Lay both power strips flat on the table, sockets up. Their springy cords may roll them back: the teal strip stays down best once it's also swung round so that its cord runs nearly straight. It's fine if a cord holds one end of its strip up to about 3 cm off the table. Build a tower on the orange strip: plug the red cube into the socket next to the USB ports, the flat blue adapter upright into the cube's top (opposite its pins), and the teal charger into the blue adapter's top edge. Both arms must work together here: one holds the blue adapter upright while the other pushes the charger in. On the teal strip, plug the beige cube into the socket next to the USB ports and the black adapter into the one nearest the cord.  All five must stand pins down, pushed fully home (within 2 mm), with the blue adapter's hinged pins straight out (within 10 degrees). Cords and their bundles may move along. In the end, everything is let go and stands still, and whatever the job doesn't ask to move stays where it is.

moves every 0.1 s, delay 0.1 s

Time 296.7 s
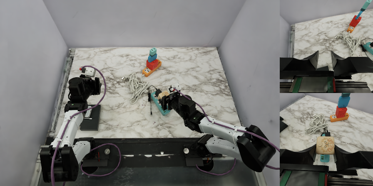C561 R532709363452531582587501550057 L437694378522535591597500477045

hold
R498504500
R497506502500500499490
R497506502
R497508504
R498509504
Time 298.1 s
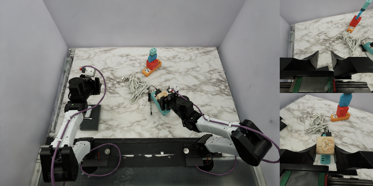C561 R531712364452530582587501550057 L437694378522535591597500477045

R500504502
R501503501
R501504501
R501503501
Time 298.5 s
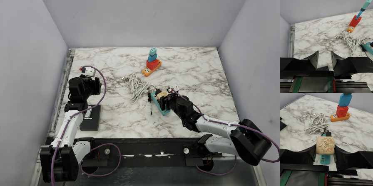C561 R531712364452530582587501550057 L437694378522535591597500477045

R500503501
hold
hold
hold
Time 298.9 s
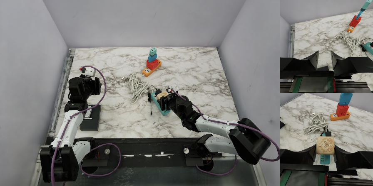C561 R531713364453531582587500550057 L437694378522535591597500477045

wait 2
R500500501
R500501502
R500501502
hold
R500501500
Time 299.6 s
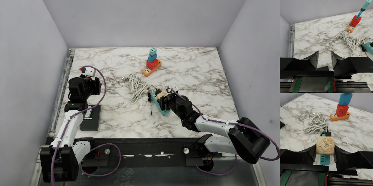C561 R530713364453531583587500550057 L437694378522535591597500477045

hold
R500501500500500500490
R500501500
hold
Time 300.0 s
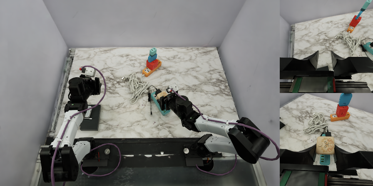C561 R530713365453530583587500550057 L437694378522535591597500477045

hold
R501503500
R501504500
R501506501
R500507501
R500506502
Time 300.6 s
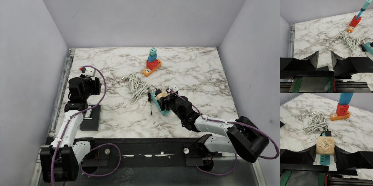C561 R531715364453531582587500550057 L437694378522535591597500477045

R500506502
R500504502
R501504501
R501502501
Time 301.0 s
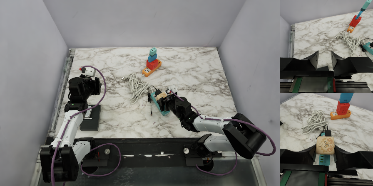C561 R530717365453531582587499550057 L437694378522535591597500477045

hold
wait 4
R501502502498501499490
R500504503495500498490
R500508503493499497490
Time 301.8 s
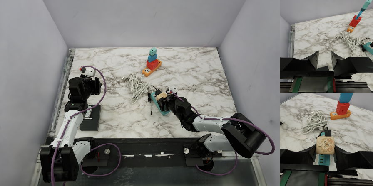C561 R531718365453531583587499549057 L437694378522535591597500477045

R499511503491499496490
R499514501491499496490
R500516499492499495490
R501517498492500496490
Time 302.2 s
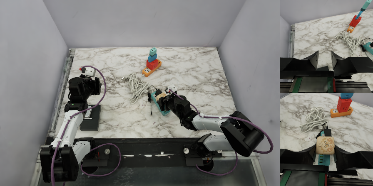C561 R531720366453536581586500550057 L437694378522535591597500477045

R502519497492500495490
R502519496492500495490
R503518495493500495490
R504520494492500495490
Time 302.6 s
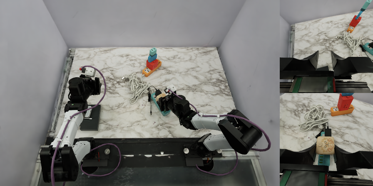C561 R531721366453537580586500550057 L437694378522535591597500477045

R505522492491500494490
R506524491490500494490
R507526490490500493490
R507526489490500493490
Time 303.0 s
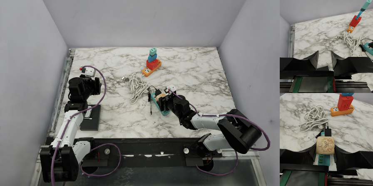C561 R530721366453537580586500550057 L437694378522535591597500477045

R507526489490500493490
R506520492491500494490
R504515495493500496490
R504515494493500496490
R504515494493500496490
R504515494493500496490
R504515494493500496490
R504515494493500496490
R504515494493500496490
R504515494493500495490
R504514494493500495490
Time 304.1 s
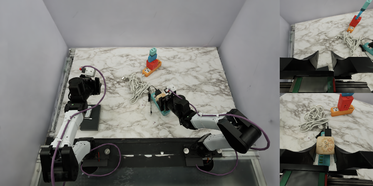C561 R530721366453537580586500551057 L437694378522535591597500477045

R504514494494500496490
R504514494494500496490
R504513494495500497490
R504513494495500497490
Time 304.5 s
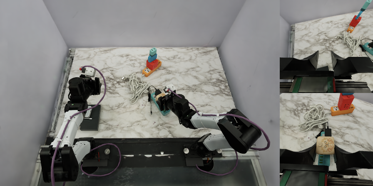C561 R530722367454538580586500550057 L437694378522535591597500477045

R504512494496500497490
R504511494496500497490
R504511494497500497490
R503508496
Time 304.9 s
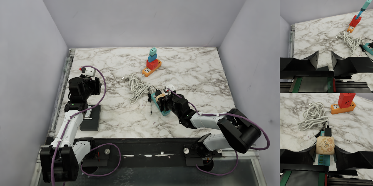C561 R531723366454540579586500550057 L437694378522535591597500477045

R502507496
R502507496
R502507496
R502507496
R502507496
R502507496
R502507496
R502507496
R502507496
R502503498
R502500499500500500490
R502500499500500500529
R502500499500500500529
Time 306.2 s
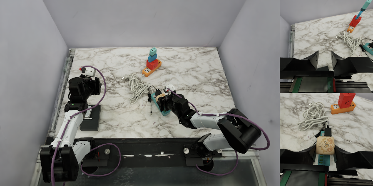C561 R531723366454540579586500550058 L437694378522535591597500477045

R502500499500500500527
R496484507506500504500
R491472514511500508500
R489467516512500509500
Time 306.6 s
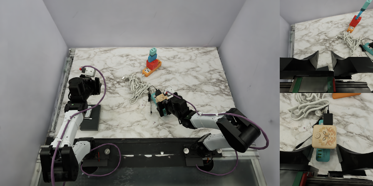C561 R534732361458554573586498551085 L437694378522535591597500477045

R488466517513500510500
R491465514513501509500
R495464511513502508500
R500464502512502507500
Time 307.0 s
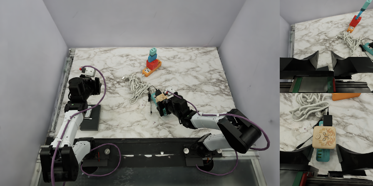C561 R534728362456550575586499551085 L437694378522535591597500477045

R503469495509501506500
R505479492506501503500
R506483488503501502500
R506485485
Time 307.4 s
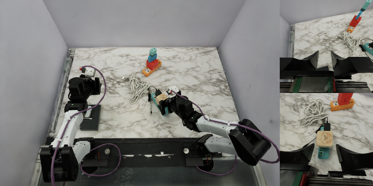C561 R535720361454543578586500551085 L437694378522535591597500477045

R507485485501500501500
R505485487
R503493492
R500499495
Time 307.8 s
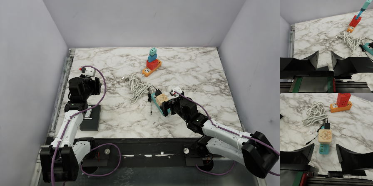C561 R538716356454542578586500551085 L437694378522535591597500477045

hold
R497497501
R496494503503501502500
R496493503504501502500
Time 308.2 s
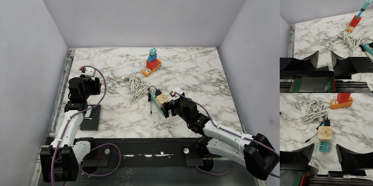C561 R538717355455545577586500551085 L437694378522535591597500477045

R496493503504501502500
R497493504504501502500
R498494504503501502500
R499496504
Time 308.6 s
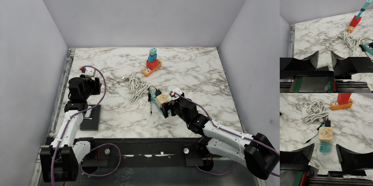C561 R537716356455543578586499551085 L437694378522535591597500477045

R499498502
hold
hold
hold
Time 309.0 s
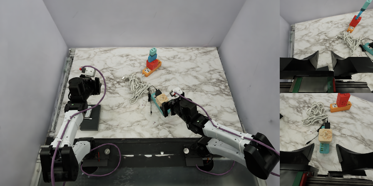C561 R537715356455541579586499550085 L437694378522535591597500477045

hold
hold
hold
hold
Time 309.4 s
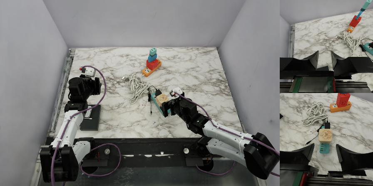C561 R537715356455542579586499550085 L437694378522535591597500477045

hold
hold
hold
hold
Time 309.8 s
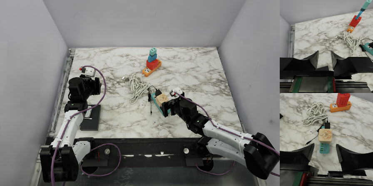C561 R537715356455542579586499550085 L437694378522535591597500477045

hold
hold
hold
hold
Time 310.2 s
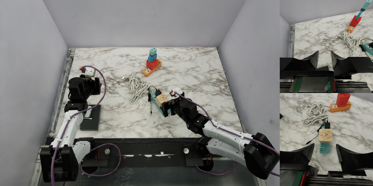C561 R537715356455542579586499550085 L437694378522535591597500477045

done
